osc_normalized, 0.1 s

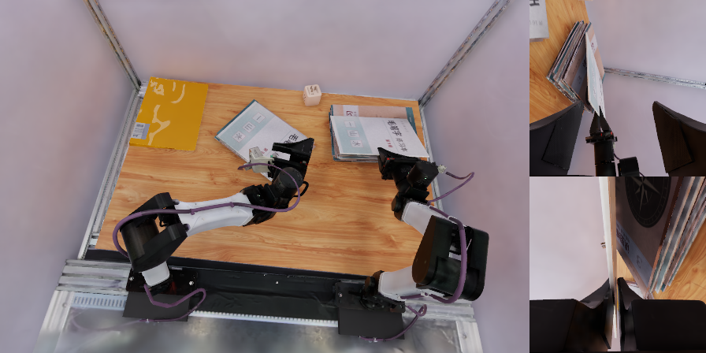R 431 -342 133, 93 0 -36, -36 -1 -93, 5. L 360 -82 219, 96 -19 -22, 22 -4 97, 78. Camera -42 17 921, 41 1 -91, 7 -100 2

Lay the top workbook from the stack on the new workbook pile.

[-0.021, 0.068, 0.040, -0.015, -0.009, -0.028, 1.00, -0.004, -0.043, 0.021, -0.019, -0.005, -0.018, -0.87]
